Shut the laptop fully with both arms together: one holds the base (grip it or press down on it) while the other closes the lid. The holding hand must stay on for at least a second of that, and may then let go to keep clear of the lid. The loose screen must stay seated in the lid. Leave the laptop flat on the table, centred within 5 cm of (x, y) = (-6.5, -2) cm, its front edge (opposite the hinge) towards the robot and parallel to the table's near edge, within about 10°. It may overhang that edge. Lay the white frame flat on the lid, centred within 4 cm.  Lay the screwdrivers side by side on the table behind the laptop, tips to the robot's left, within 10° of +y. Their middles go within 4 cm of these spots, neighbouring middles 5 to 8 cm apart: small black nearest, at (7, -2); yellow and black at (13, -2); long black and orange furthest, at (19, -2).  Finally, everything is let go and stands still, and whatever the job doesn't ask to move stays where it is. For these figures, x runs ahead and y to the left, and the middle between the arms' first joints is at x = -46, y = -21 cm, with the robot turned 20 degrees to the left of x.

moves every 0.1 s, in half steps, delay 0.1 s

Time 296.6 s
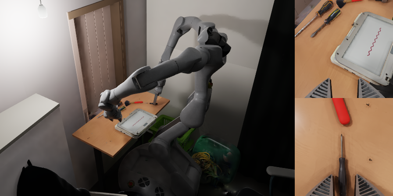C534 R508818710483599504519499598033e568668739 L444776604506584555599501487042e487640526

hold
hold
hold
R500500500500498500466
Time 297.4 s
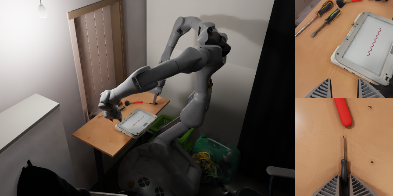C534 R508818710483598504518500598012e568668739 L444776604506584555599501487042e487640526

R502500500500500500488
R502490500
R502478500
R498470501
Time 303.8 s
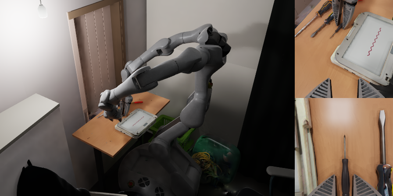C534 R449818672488599488426500567025e531693691 L444776604506584555599501487042e487640526

hold
hold
R498486500
R498474500
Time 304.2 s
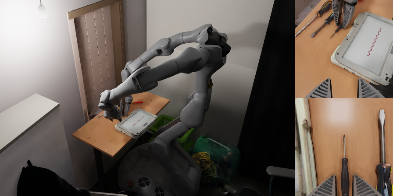C534 R449817672488599488426499567025e531693692 L444776604506584555599501487042e487640526

R500468502
R500468502
R500468502
R500466502
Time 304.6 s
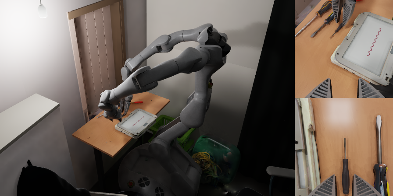C534 R449812671488599488426499567026e530689696 L444776604506584555599501487042e487640526

R499466504
R499466504
R498468501
R498468501
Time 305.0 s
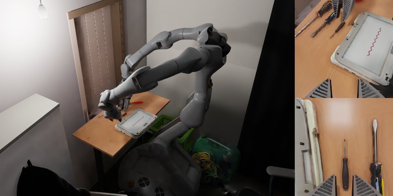C534 R449806672488599488426499567026e529684700 L444776604506584555599501487042e487640526

R500466502
R500466502
R500466502
R500468502
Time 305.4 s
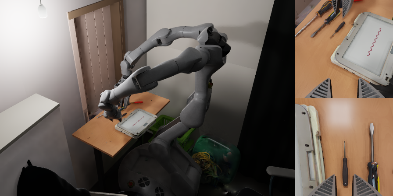C534 R449800671488599488426499567026e529681702 L444776604506584555599501487042e487640526

R500480502
R500492502
hold
hold
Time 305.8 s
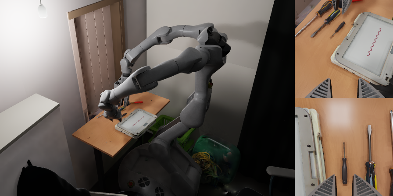C534 R449797672488599488426499568026e529678704 L444776604506584555599501487042e487640526

hold
hold
hold
hold
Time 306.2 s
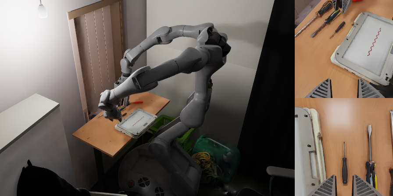C534 R449797672488599488426499568026e529678704 L444776604506584555599501487042e487640526

hold
hold
hold
hold
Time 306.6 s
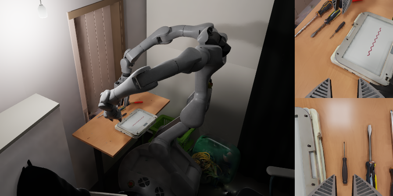C534 R449796672488599488426499568026e529678704 L444776604506584555599501487042e487640526

hold
hold
hold
hold
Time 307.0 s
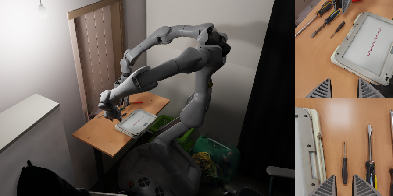C534 R449796672488599488426499568026e529678704 L444776604506584555599501487042e487640526

done
